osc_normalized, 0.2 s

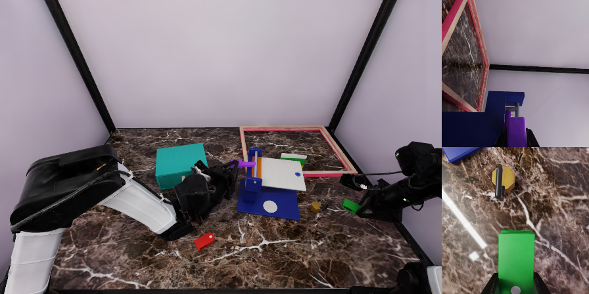R 215 -404 80, 22 27 -94, 80 -60 1, 27. L 319 -39 158, 82 -57 5, 2 11 99, 14. Camera -89 1 581, 76 1 -65, 0 -100 -1

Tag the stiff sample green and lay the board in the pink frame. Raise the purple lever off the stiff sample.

[0.075, 0.091, 0.078, -0.002, -0.004, 0.136, 1.00, 0.000, 0.000, 0.000, 0.000, 0.000, 0.000, 0.88]
